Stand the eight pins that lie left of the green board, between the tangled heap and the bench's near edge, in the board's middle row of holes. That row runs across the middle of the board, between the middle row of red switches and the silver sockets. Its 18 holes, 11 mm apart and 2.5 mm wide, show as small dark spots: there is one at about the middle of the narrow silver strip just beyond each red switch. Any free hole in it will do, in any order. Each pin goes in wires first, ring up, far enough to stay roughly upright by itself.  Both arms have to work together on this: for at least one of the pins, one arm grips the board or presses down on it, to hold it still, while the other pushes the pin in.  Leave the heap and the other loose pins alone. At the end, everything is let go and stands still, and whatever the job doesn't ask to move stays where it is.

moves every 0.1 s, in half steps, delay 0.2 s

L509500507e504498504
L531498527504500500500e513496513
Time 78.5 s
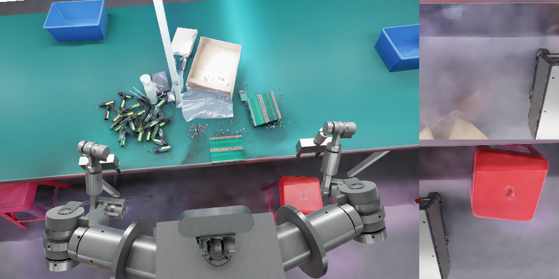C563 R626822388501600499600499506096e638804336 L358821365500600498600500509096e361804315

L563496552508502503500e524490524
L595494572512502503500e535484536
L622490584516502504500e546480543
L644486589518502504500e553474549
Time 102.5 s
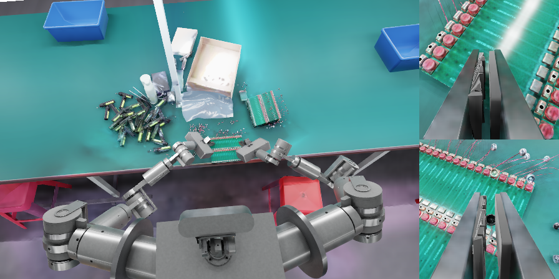C563 R537830414459564565586503551006e645799346 L498842419558571540557501418003e402795326

R500502500
hold
hold
hold
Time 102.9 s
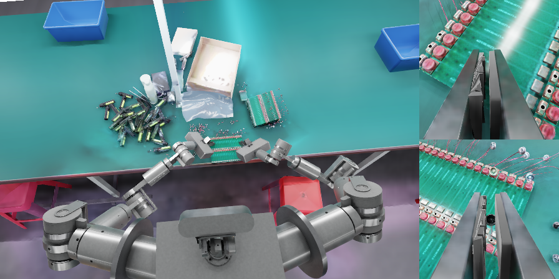C563 R537830414459564565586503551006e645799346 L498842419558571541557501418003e402795326

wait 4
R500500498
R500500498502500500500
hold
R500502498
hold
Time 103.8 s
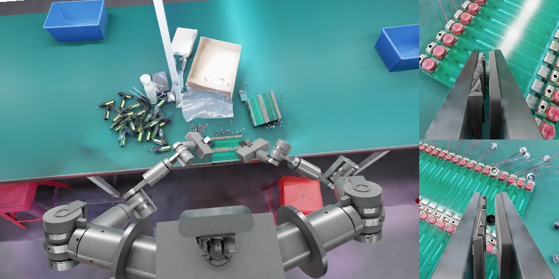C563 R537830414459564565586503551006e645799345 L498842419558571541557501418003e402795326

R500502500
R500504500
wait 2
R500502500
R500504500
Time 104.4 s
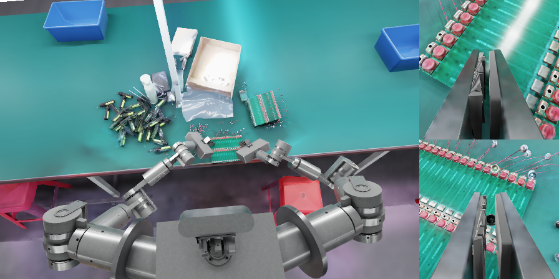C563 R537831414459564565586503551006e645799345 L498842419558571541557501418003e402795326

hold
R500504500
Re499508488
Re499508488
R500504498
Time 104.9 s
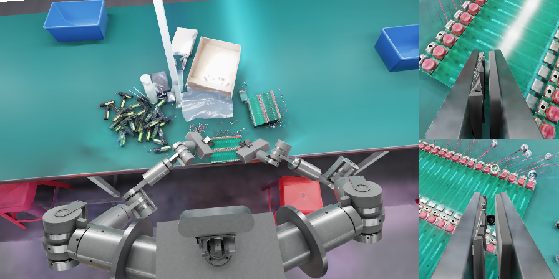C563 R537831414459563566586503551006e645799345 L498842419558571541557501418003e402795326

R500506500
R500506500
R500506500
R500506500
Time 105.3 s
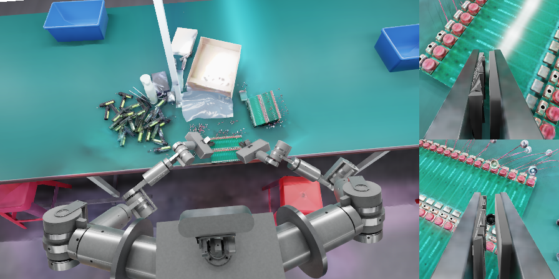C563 R537832414459564565586503551006e645800343 L498842419558571541557501418003e402795326

hold
hold
hold
hold
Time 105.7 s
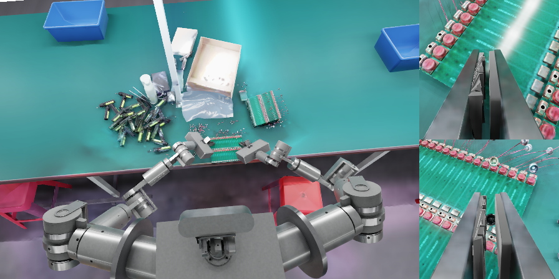C563 R537833414459564565586503551006e645800343 L498842419558571541557501418003e402795326

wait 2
R500504500
R500506500
R500504500
hold
R500502498500498500514
R500500498500498500506
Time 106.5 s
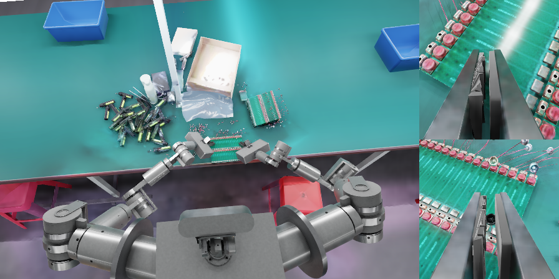C563 R537833414459563566586503551006e645801343 L498842419558571541557501418003e402795326

hold
hold
R500490500 L500488500500500500540
R500478500 L500476500500500500540
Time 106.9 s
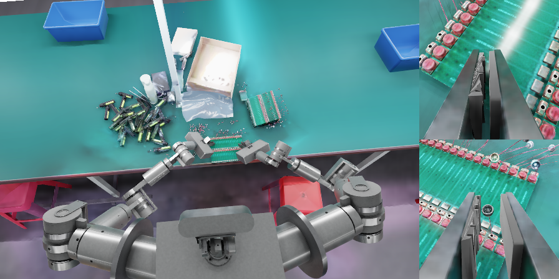C563 R537834414459564565586503551013e646800343 L498842419558571541557501418003e402795326

R500482502500500500505 L500480500500500498516
R500492500500500500505 L500488502
R500494500 L498492502
R500494500 L500492500
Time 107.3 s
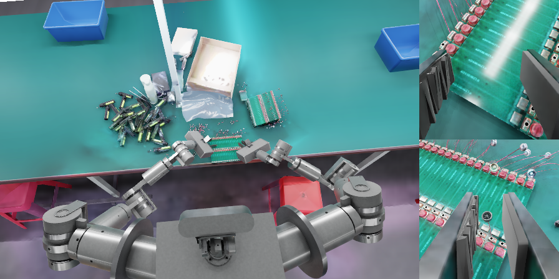C563 R538831414459564565586503551017e645800344 L498839418558571540557500418043e402795326

R498496500 L500492500
R498496500 L500492500
L500494502
R500496500e497506490 L500496502
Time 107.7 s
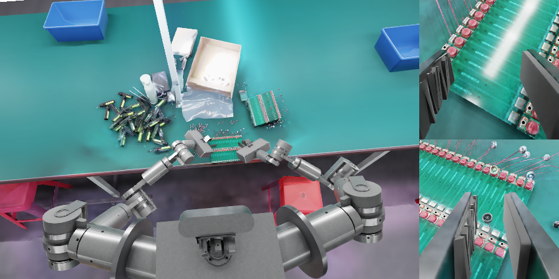C563 R537830414459564565586503551017e645800344 L498837418558571540556500417043e401795327

Re497506490 L500496500
R500498498 L500494500
L500494502
R500498500 L500496502
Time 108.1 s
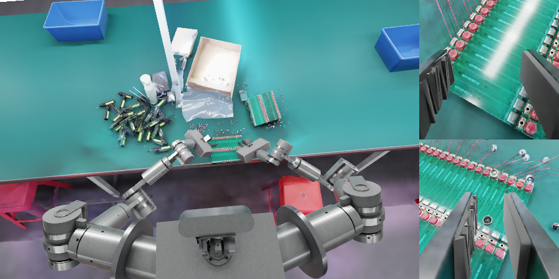C563 R537829414459564565586503551017e645801343 L498836418558571540556500417043e401795327

R500496500 L500496500
L500496500
L498496502
R500496500 L498494502
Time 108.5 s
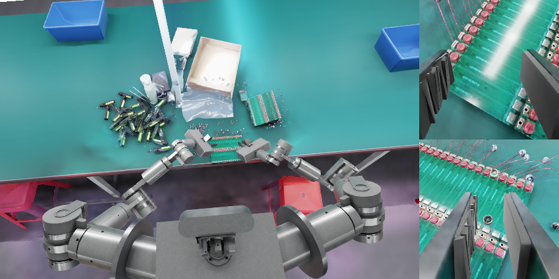C563 R537829414459564565586503551017e645801343 L498835418558571540556500417043e402795327

R500496500 L500494502
L500496500
hold
Re497506492
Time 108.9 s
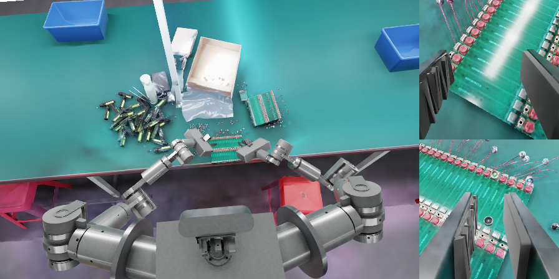C563 R537828414459564565586503551017e645800343 L498834418558571540556500417043e401794327

Re497506492
hold
hold
hold
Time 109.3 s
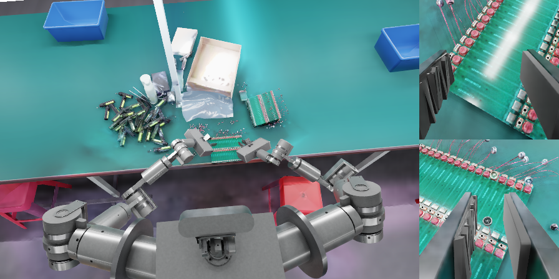C563 R538828414459564565586503551017e644801342 L498834418558570540557500417043e401794327

hold
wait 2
L498500502498498502500e504498502
L493504505494492501500e506494505
L487504507488486501500e507492507
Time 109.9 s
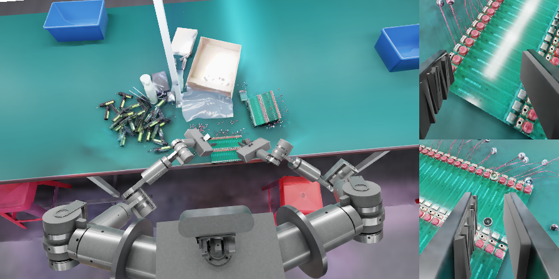C563 R537828414459564565586503551017e644801342 L498834418558571540557500418043e402794328

L477508508480480502500e511488511
L473510511476474502500e515486514
L467510513472466501500e517484516
L461510510468462501500e518480518
